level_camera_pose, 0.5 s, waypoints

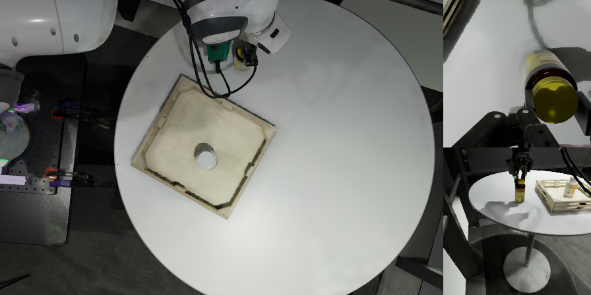R 67 890 322, 0 100 0, -9 0 100, 39. Camera 996, 0 100 7, 100 0 0
R517723331500600500491500600039

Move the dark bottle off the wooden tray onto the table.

R516723331500600500491500600079
